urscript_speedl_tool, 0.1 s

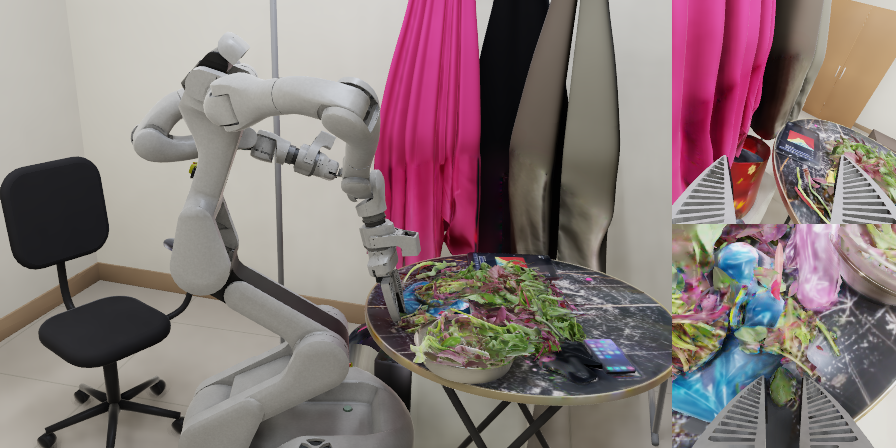R 157 833 1638, 25 97 -8, -32 0 -95, 40. L 109 623 2064, 94 34 0, 11 -32 -94, 118. Base. Camera 852, 0 34 94, 100 0 0

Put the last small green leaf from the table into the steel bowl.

speedl(in_tool([0.000, -0.003, 0.000, 0.00, 0.00, 0.00]), a=5) # right
rq_move(212) # right
speedl(in_tool([0.000, 0.000, 0.000, 0.00, 0.00, 0.00]), a=5) # left
rq_move(3) # left
set_base([0.000, 0.000, 0.00])
